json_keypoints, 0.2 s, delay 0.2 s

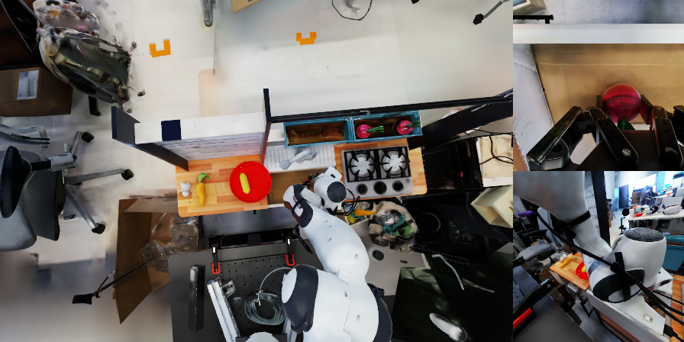R 552 -275 44, 13 1 -99, -3 100 1, 51. Camera 527 -12 1143, 9 -1 -100, -7 -100 0
{"arm": {"points": [536.7, -276.1, 162.6, 553.6, -310.2, 43.4, 551.3, -239.6, 43.8]}}

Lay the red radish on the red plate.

{"arm": {"points": [534.5, -276.5, 243.9, 550.6, -290.4, 124.8, 549.6, -260.0, 125.0]}}
